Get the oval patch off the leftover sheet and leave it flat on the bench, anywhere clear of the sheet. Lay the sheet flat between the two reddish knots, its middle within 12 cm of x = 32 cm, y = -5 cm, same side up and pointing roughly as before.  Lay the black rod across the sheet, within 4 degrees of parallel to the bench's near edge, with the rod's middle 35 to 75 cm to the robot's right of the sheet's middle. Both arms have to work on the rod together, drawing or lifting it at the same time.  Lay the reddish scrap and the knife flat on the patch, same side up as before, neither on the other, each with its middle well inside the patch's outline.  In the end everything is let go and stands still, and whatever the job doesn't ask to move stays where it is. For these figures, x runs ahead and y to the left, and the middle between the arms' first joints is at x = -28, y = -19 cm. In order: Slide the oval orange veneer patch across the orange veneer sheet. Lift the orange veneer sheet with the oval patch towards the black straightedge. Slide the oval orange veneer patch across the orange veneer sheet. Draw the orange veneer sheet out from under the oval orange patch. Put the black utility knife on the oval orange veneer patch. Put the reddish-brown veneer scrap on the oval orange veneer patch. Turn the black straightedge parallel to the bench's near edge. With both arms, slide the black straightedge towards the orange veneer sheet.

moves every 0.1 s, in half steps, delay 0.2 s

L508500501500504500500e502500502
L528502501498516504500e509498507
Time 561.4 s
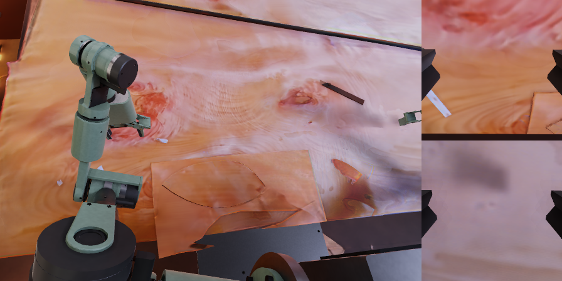C563 R678686362499597524600499509078e701666304 L449681341500600502599499512077e439658296

L554502502497532506500e518494516
L578502500495548506500e528492523
L597506496493558507500e535488530
L610508487493566511500e541486532
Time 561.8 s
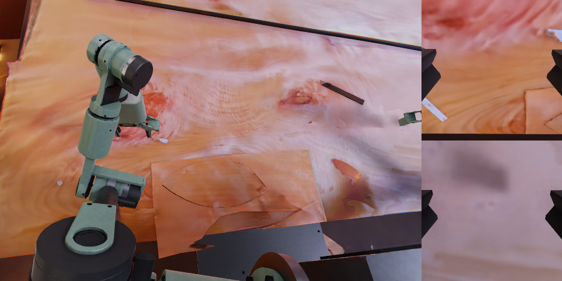C563 R678686362499597524600499509077e702666304 L457681342498600501600502495077e441656298

L613510476493574513500e547484535
L610512465490576515500e551482534
L601516454488576517500e553480534
L588518447486574519500e553480532
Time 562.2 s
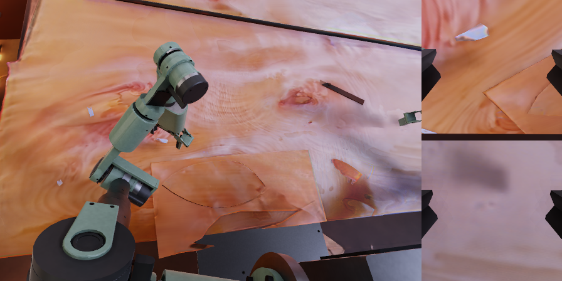C563 R678686362499597524600499509077e702666304 L481683339490599498583508445077e450653305

L572518443486570521500e553480528
L556518446488564519500e550482523
L539518450488554519500e542484519
L526516459490544517500e537486516
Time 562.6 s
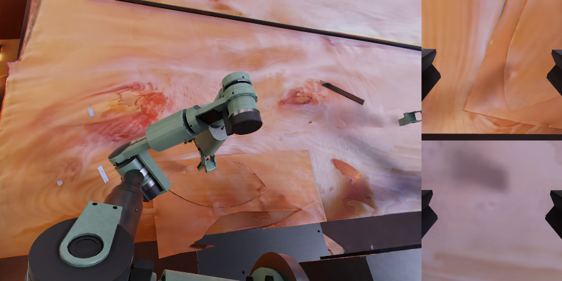C563 R678686362499597524600499509077e702666304 L498686329477597498546509412077e459649311

L515510469493532513500e529490511
L506506483495518510500e517494506
L503502494500508504500e508498503
hold
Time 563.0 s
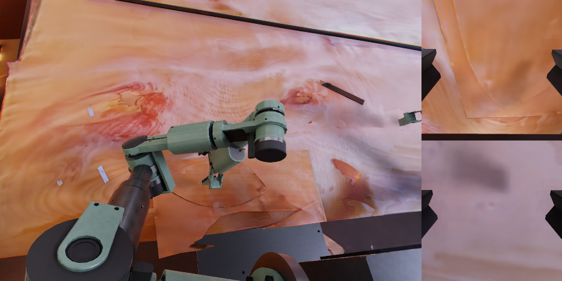C563 R678686362499597524600499509077e702666304 L505690320465594500512504401077e467646315

hold
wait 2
L502508498e502502498
L508526499500502504500e504504496
L508530501e506504497
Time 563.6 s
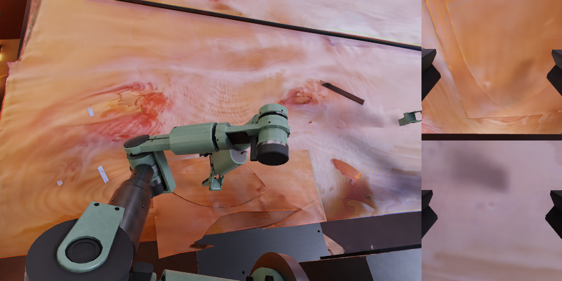C563 R678686362499597524600499509077e702666304 L505690320464593501510504401077e468646315

L504514500e502502498
hold
hold
hold
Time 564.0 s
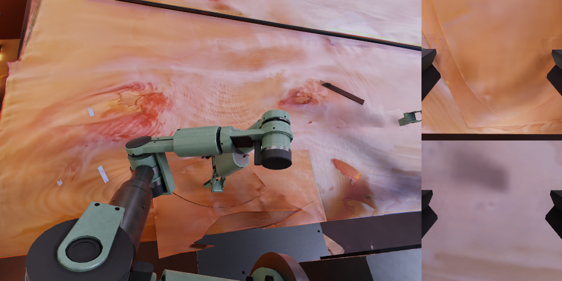C563 R678686362499597524600499509077e702666304 L507694320463593501509504400077e468646315

hold
L498506500
L498512500
L501510494
L503506490500500502500e501490508
L503504488e501488512
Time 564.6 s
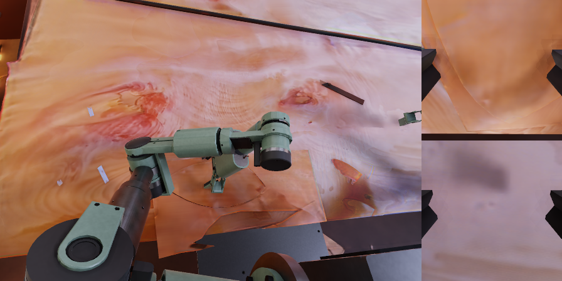C563 R678686362499597524600499509077e702666304 L507696319463593501508504400077e468647314

L501502494
L503502494
L503500492
L501500490
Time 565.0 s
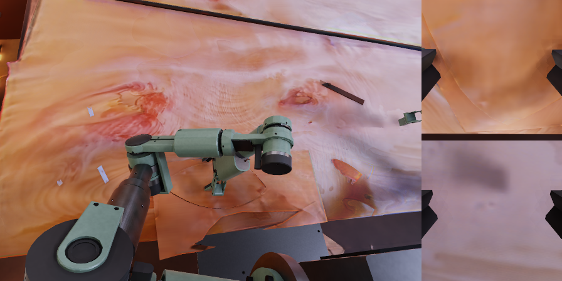C563 R678686362499597524600499509077e702666304 L507696318462592501509505401077e468645315

L501502490e497490510
L503502492e497486512
L503500494
L503500494
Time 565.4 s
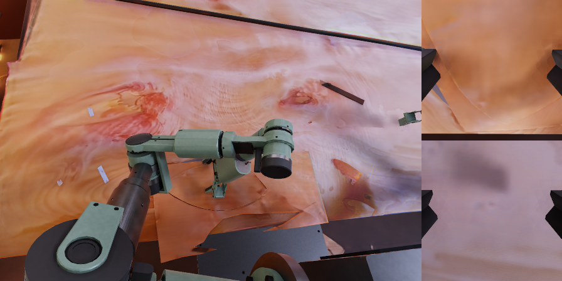C563 R678686362499597524600499509077e702666304 L507697316462592501509505401077e468645316

L503500494
L501500494
L501500494
L501500494e499490510
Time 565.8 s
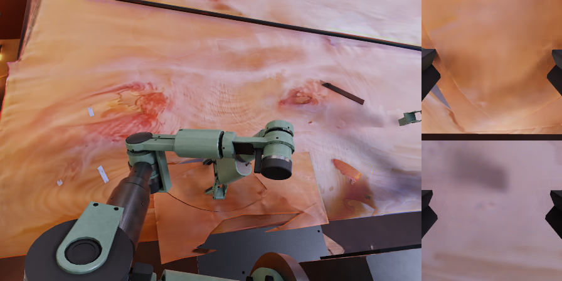C563 R678686362499597524600499509077e702666304 L508697315462592501509505401077e468644316

L503500494e499488510
L502500496
L500500496
L501502494
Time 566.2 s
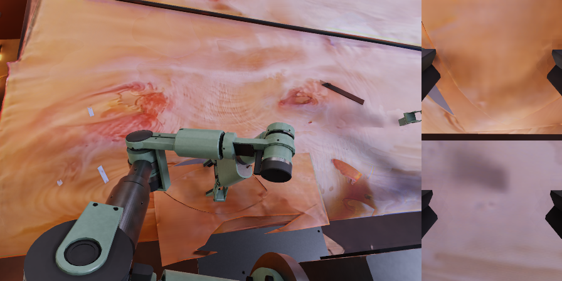C563 R678686362499597524600499509077e702666304 L508697314462592501509505401077e469644317

L503502494
L500500496
L500500496e499492506
Le499492508
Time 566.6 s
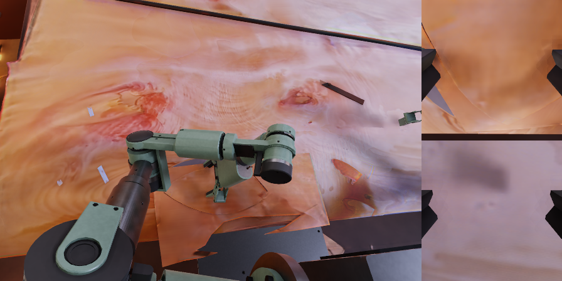C563 R678686362499597524600499509077e702666304 L508697313462592501509505401077e469644317

hold
hold
hold
L500500496
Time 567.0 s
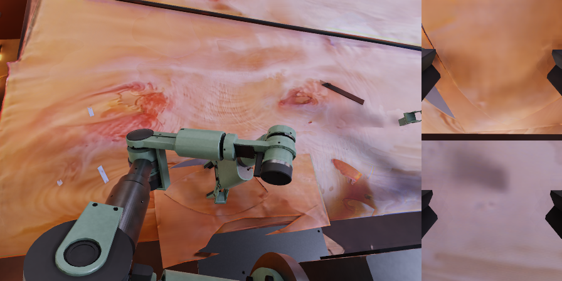C563 R678686362499597524600499509077e702666304 L508697313462592501509505401077e469643317

L503500492
L503498490
L503500490
L501500494
L501500494
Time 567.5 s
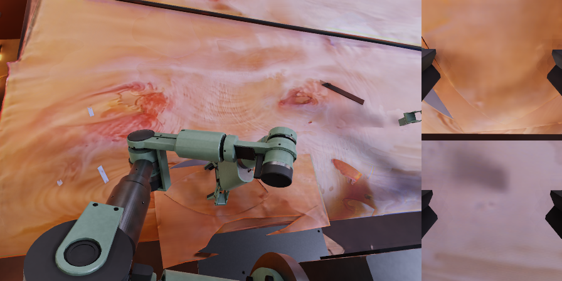C563 R678686362499597524600499509077e702666304 L509697311462592501508505400077e469643317

L501500494
L503500494
L501500494e501492506
L501500494e499490508
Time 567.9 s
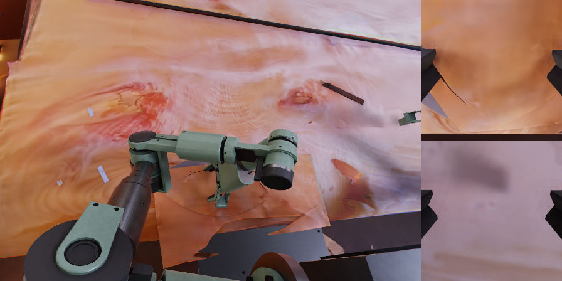C563 R678686362499597524600499509077e702666304 L509697310462592501508505400077e470644317

L500500498
L500502496
L502500496
L502500496
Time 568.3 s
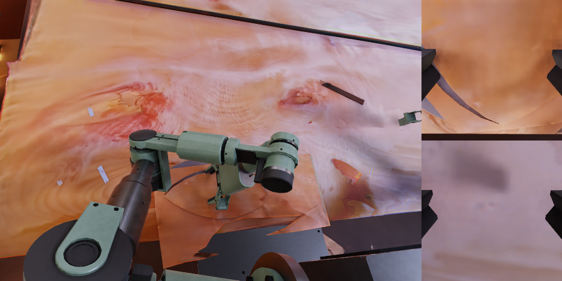C563 R678686362499597524600499509077e702666304 L510697309462592501508504400077e470643317

L500500496
L500500496
L500500496
L501500494
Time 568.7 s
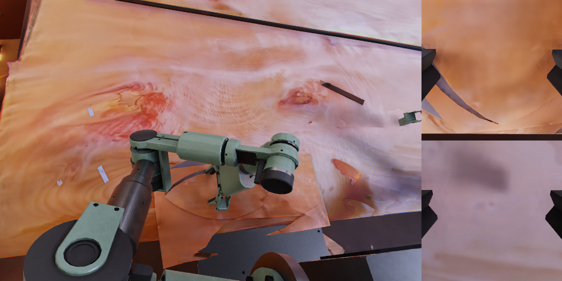C563 R678686362499597524600499509077e702666304 L510697308462592501508505400077e471643317

L501502494
hold
hold
hold
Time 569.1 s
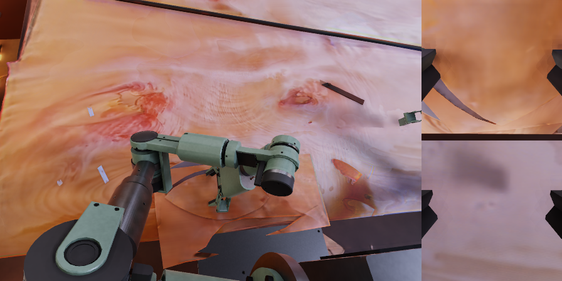C563 R678686362499597524600499509077e702666304 L510697307462592501508504400077e471644317

hold
L503500488
L508502479
L509504475
L507504473
L507504473
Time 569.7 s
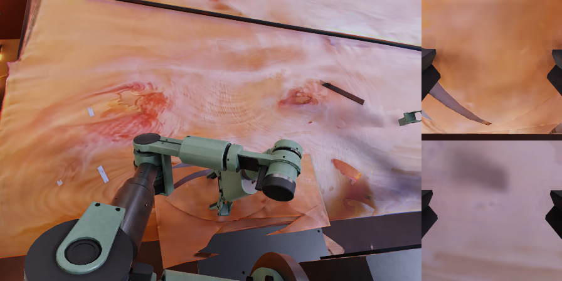C563 R678686362499597524600499509077e702666304 L511698305462592501509505401077e472645316

L507502475e512498501
L506502477e510494505
L506502481
L506502483
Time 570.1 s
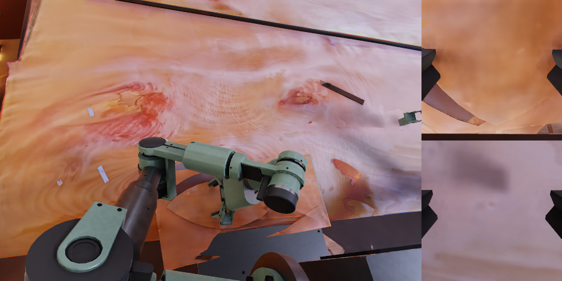C563 R678686362499597524600499509077e702666304 L512698299461592501509505401077e475646314

L504502482
L504502484
L503502486e505492507
L503502490e505488511
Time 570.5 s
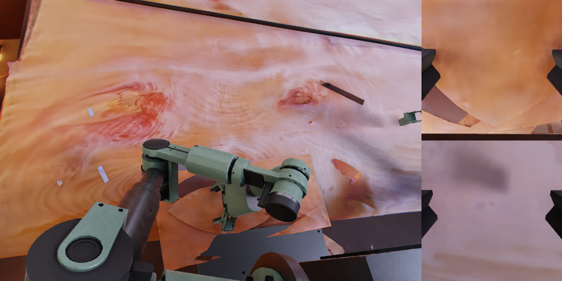C563 R678686362499597524600499509077e702666304 L513699295462592501509505401077e477647314

L503502492
L503502490
L503500490
L503500490
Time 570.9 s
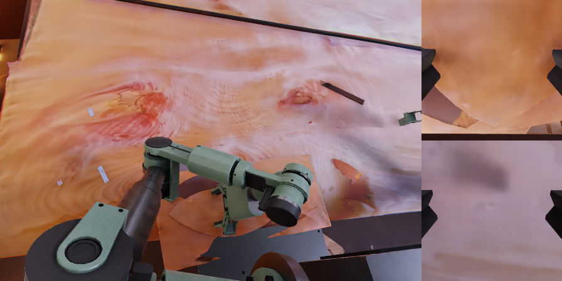C563 R678686362499597524600499509077e702666304 L514699293462592501509505401077e478646314

L501502492
L501502492
L503502492e503492506
L503502494e503490508
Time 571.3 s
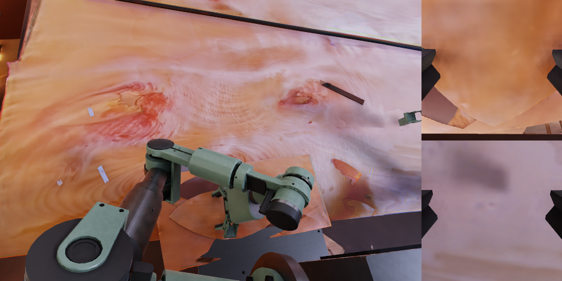C563 R678686362499597524600499509077e702666304 L514699291462592501509505401077e479647314

L500500496
L501500494
L503500494
L501500494
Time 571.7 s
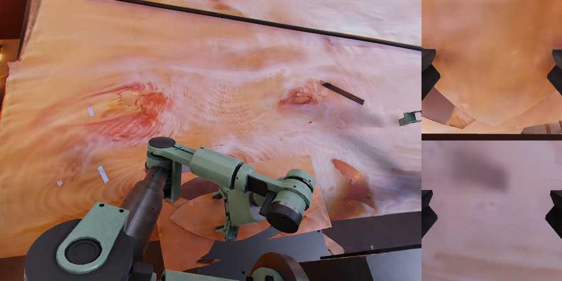C563 R678686362499597524600499509077e702666304 L515699290462592501509505401077e480646314

L501502494
L503502494
L502500496
L501500494
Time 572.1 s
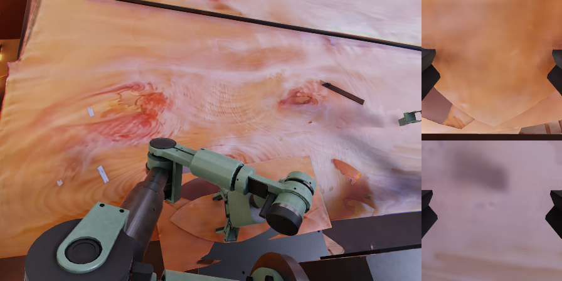C563 R678686362499597524600499509077e702666304 L515699289461592501509505401077e481646314

L501502494
L500502496e503494506
L500500496e503492506
hold
